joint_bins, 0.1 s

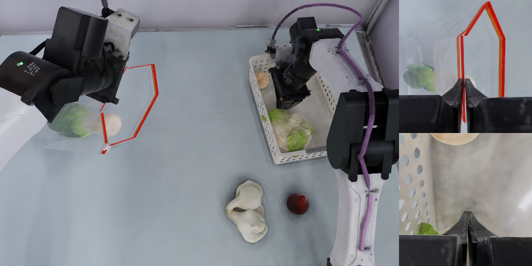R joints 2 138 116 -62 -14 -11, 455 -255 25, 10 24 -97, 26 -94 -21, 0. L joints -28 96 97 -48 -9 4, 391 129 247, 66 -18 -72, -41 -90 -15, 2. Camera -8 -25 809, 45 -2 -89, -4 -100 0

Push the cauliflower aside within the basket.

128 121 123 134 130 128 0 128 128 128 128 128 128 0
